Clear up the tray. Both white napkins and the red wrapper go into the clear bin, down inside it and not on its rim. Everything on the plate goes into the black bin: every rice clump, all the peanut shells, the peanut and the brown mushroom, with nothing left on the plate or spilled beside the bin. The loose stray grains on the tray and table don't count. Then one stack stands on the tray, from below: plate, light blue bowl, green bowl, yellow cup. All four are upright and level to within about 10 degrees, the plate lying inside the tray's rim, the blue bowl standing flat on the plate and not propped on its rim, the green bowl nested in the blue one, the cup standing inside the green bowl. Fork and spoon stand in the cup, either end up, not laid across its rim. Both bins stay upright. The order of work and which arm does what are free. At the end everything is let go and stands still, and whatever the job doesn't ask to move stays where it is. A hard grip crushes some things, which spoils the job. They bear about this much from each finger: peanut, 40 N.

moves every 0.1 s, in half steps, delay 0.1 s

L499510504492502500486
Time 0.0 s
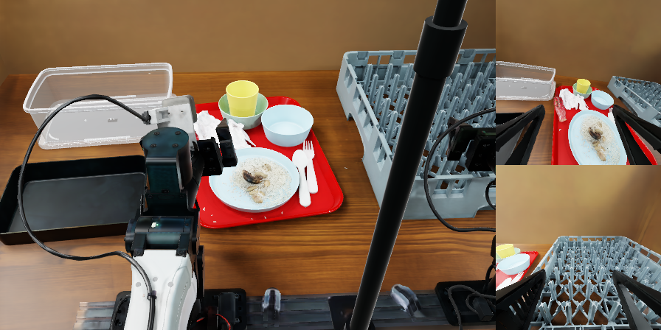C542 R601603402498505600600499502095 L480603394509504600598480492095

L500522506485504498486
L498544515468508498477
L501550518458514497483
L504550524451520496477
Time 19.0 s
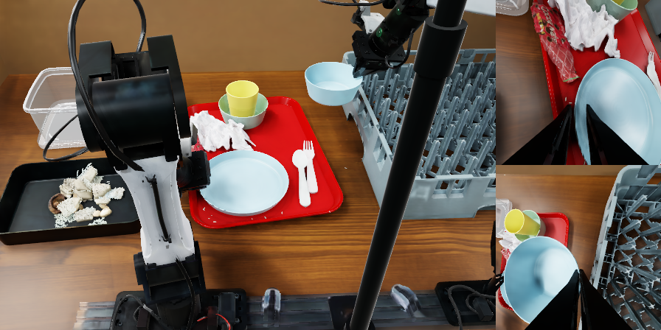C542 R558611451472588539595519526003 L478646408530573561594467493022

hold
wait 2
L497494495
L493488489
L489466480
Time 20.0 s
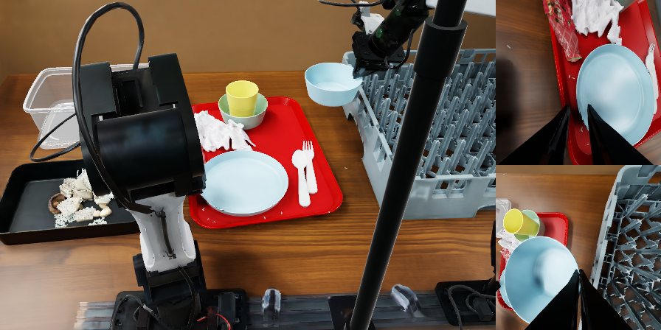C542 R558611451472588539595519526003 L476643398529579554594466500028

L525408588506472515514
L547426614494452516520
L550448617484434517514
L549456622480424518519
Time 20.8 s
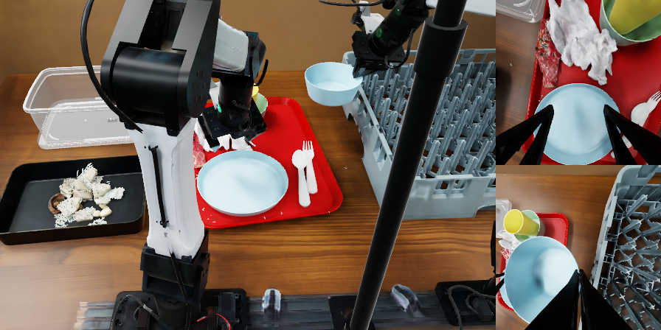C542 R558611452472588539595519526003 L493632421487594531590498544072

L542462596508446506500
L525468562513464501500
L518474545515480496500
L513480527513490494500
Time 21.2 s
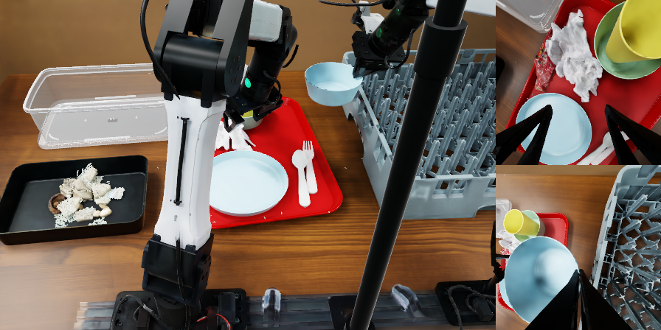C542 R558611452472588539595519526003 L498629433473593523576506565074

L515480525511496495500
L515482525509498494500
L517482525509500494500
L515488517507500494500
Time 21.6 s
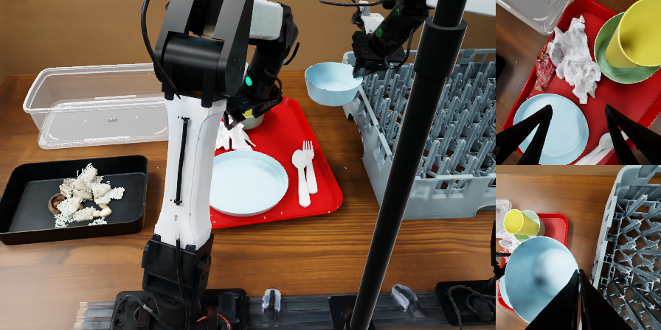C542 R558611452472588539595519526003 L498628435473593526574503567074

L510496508
L507500504
L507500504
L505500503
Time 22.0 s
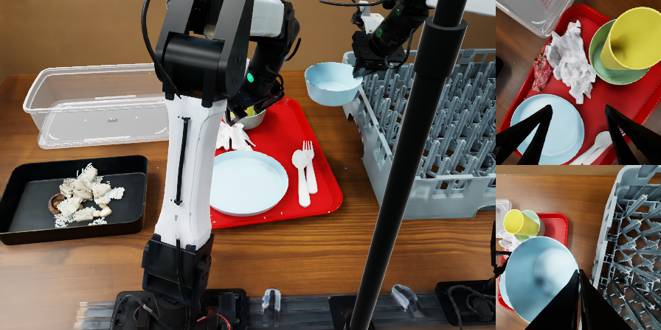C542 R558611452472588539595519526003 L499627435473593526574502567074

L504500501
hold
hold
hold
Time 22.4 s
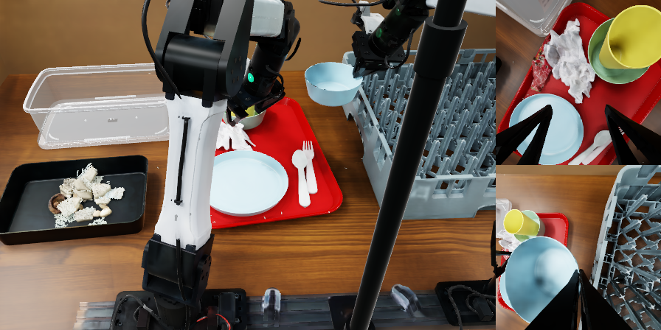C542 R558611452472588539595519526003 L499627435474593526574502567074

hold
L501510504
L502520506500502500500
L502544506499504502500
L501564504495506503500
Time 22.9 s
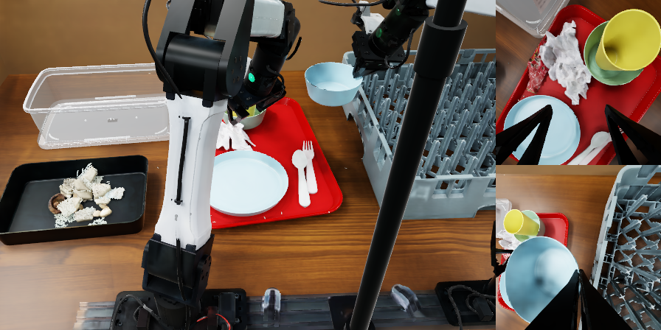C542 R558611452472588539595519526003 L501628438476592530574498567074

L493578496491508504500
L487582489489508505500
L482574488489506505500
L479568489489504505500
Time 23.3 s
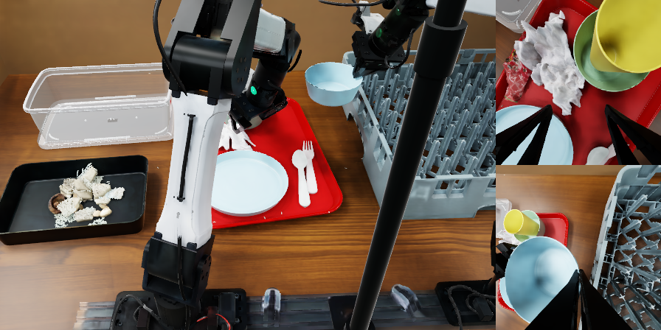C542 R558611452472588539595519526003 L502637441477592531576497565074

L477556490489502505500
L474548486489502505500
L476534486491502504500
L479526483493502504500
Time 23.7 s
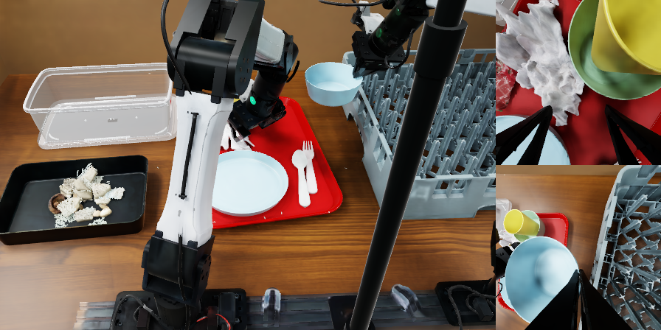C542 R558611452472588539595519526003 L501643442477592531577498564074

L481522482491500504500
L480522480491500504500
L478520479491500504460
L475520478491500504460
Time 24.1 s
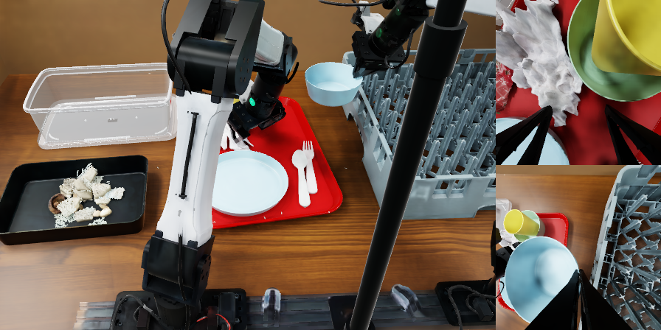C542 R558611452472588539595519526003 L501644441477592530577499564056

L476516479493500504460
L478510481495500503470
L478508481497500503480
L479504483
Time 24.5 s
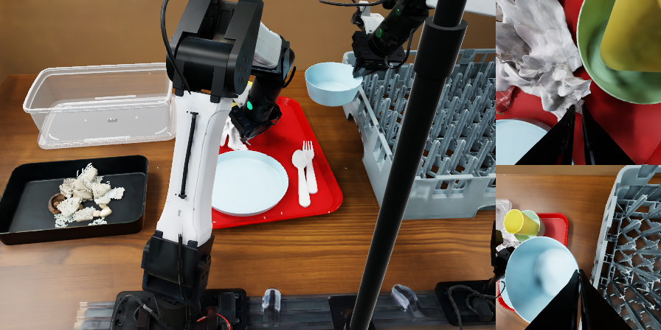C542 R558611452472588539595519526003 L499646440476593528577501564009

L482498486
L484496486
L484496486
L484496486
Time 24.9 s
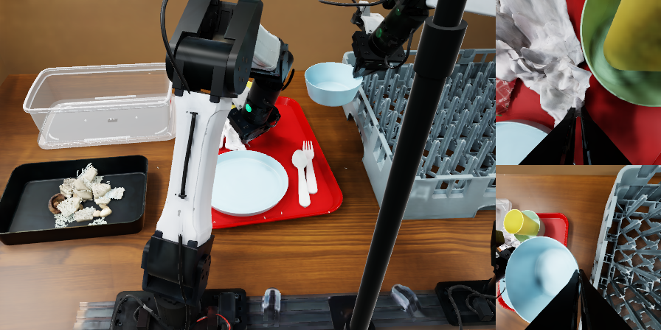C542 R558611452472588539595519526003 L499647440476593528577501564009

L486472493504500499500
L491448504512500497500
L500428516517500495500
L506414523521502492500
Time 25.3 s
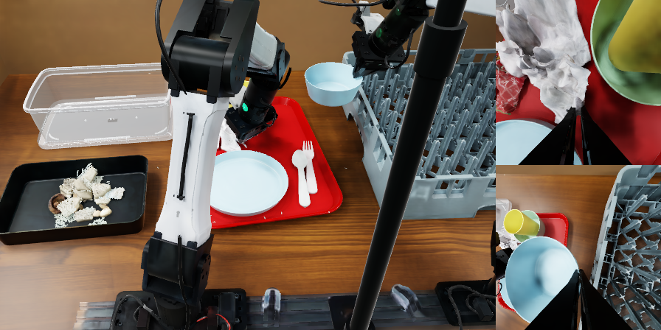C542 R558611452472588539595519526003 L497644439476592529577500564008

L506420513514502496500
L502428501502502499500
L507412494494500502500
L515388496494500502500
